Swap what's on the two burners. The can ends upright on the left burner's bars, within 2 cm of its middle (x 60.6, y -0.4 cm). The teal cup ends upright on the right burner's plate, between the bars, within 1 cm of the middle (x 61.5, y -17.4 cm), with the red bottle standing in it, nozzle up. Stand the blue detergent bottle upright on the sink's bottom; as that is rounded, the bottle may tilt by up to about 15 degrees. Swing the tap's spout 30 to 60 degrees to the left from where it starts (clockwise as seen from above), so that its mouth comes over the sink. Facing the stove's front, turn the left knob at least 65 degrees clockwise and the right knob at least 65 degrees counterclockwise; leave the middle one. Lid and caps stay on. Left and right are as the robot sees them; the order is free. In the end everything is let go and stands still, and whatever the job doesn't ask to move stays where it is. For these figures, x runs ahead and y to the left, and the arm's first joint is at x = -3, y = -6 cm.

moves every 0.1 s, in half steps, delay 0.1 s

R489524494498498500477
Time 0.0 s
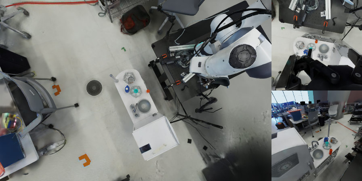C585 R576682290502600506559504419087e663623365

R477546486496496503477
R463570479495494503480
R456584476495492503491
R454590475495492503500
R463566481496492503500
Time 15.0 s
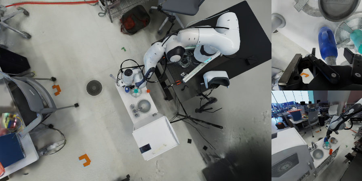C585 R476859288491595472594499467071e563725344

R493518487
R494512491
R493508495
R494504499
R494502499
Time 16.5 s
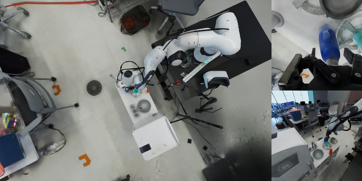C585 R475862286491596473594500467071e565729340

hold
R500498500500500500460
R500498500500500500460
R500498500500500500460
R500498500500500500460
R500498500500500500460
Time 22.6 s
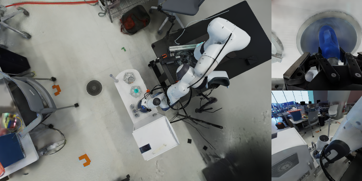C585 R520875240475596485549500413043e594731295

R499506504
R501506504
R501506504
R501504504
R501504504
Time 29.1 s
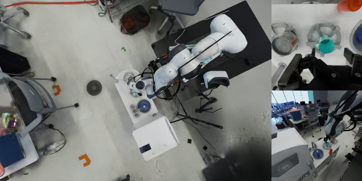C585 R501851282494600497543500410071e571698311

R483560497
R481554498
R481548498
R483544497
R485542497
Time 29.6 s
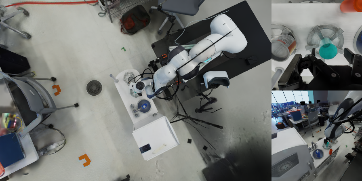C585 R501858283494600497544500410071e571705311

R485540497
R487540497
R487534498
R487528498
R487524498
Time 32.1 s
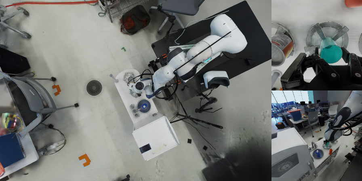C585 R499865282492600496543500410053e572713313

R504496501500500498460
R504496501500500500460
R507478503500500500460
R509460504
R522452528
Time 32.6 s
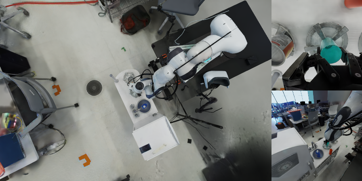C585 R499864282492600496543500410049e571712313

R533450550
R540468576
R539484590
R534494585
R520498588
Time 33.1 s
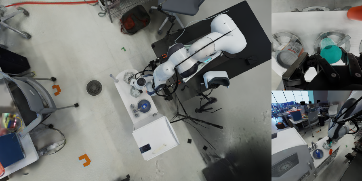C585 R504859292494600497541500409049e569702316

R509500584
R501500577499496504490
R496498552499496504490
R493506538499496504490
R491514524499496504490
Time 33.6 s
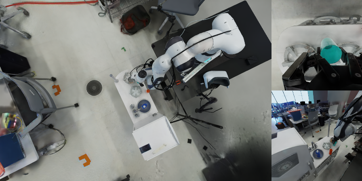C585 R507860307495600497541500409049e565700324

R488520521497496507490
R488524519497496507490
R487524517497496507490
R486528511499496506490
R485530505500496508490
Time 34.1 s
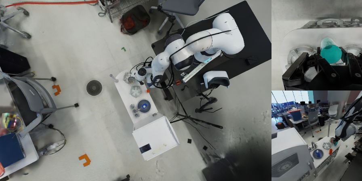C585 R508861311496600497541499409049e564700327

R484534499500496508490
R481538498500496508490
R477540497500496508490
R475534497498496509490
R475528497498496509490
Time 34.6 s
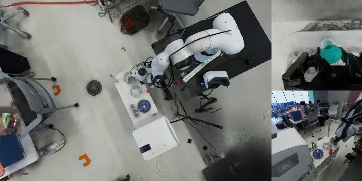C585 R509864312496600497541499409049e564702327

R475524497498496509490
R475520497500496508490
R475520497500496508490
R475520499500496508490
R480518500500496508490
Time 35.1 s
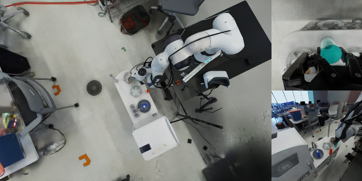C585 R508865311496600497542499409049e564704327

R486514501499498506490
R492510502
R496502501
R498496500
R500496500
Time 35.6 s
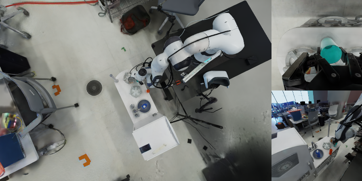C585 R505868311492600496543500410049e564707327

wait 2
R504498499
R504498499
R504498499
R504498499
R504498499
R504498499500500500527
R504498499500500500527
R502496500500500500527
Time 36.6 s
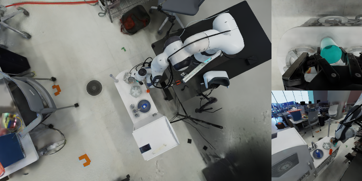C585 R505868311492600496543500410052e564707327

R502496502500500500520
R505476503500500500510
R505454503
R485430515
R465412528
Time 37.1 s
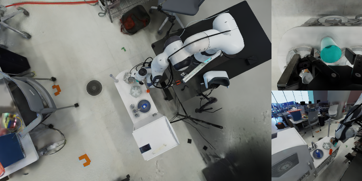C585 R505865311491600496543500410076e563705328

R446416527
R444430526
R451448520503500493500
R458464513503498493500
R464478505503498495500
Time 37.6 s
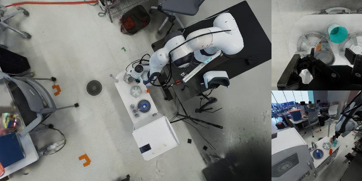C585 R495854315490599495542500409076e562697331

R467486501
R472490502
R474490501
R474492501
R476492501
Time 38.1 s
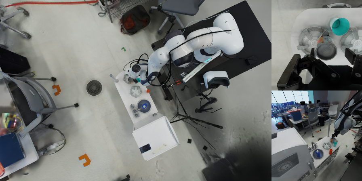C585 R490851314491599495542499409076e562697331

R475492499
R478494500
R482498502505498497500
R487500505505498497500
R491502506505498497500
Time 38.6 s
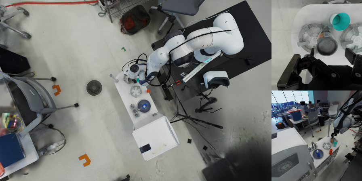C585 R488850313491599494543499409076e562697331

R493504506505498497500
R493504506
R493504504
R491504504
R492504502
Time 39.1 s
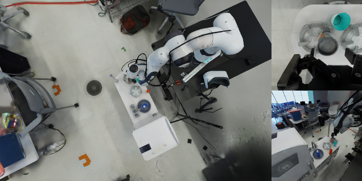C585 R487849314492600495544499410076e562697331

R496504501
R500504500
hold
hold
hold
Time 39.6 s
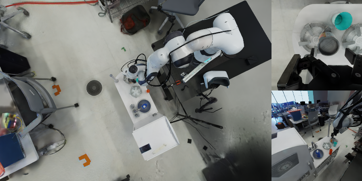C585 R487850314493600497544500410076e563698330

hold
hold
R497518495500500500511
R494540491500500500511
R491560487500500500509
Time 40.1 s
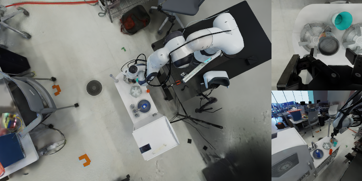C585 R486851314493600497543500410083e563699330

R489572488
R490564490
R488558492
R487548495
R487540497
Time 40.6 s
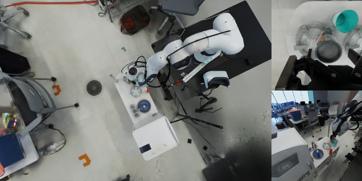C585 R486861312493600497543500410087e563709329

R487532497
R489528498
R491524498
R494524499
R496524499
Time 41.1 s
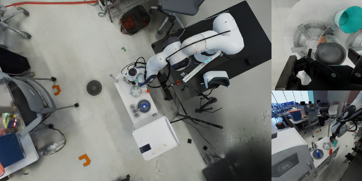C585 R485866312493600497543500410087e564716330

R496522501
R496516501
R496510501
R496506501
R496502501
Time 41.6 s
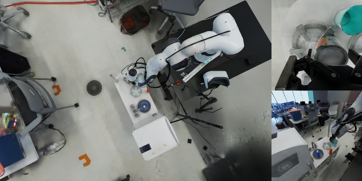C585 R485869312492600497543500410087e565719330

R496502501
hold
hold
hold
hold
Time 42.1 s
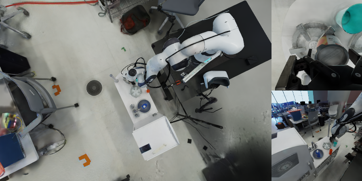C585 R485869312492600497543500410087e565719330

hold
hold
hold
hold
R500500502498500500460
R500500502498500500460
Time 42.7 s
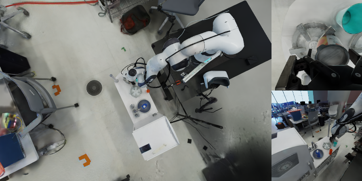C585 R485869312492600497543500410085e565720330

R500498502498500500460
R502498500498500500460
R502498498498500500460
R502498498498500500460
R503480493498500500460
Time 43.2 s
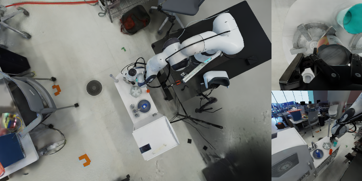C585 R485869312492600497543500410065e565719330

R504462491
R517460464
R530458439
R535466440
R543474430
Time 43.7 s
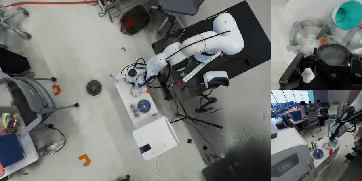C585 R485866307492600495543499410065e565717329

R546480425
R540482437
R540482435
R536482437
R533480442
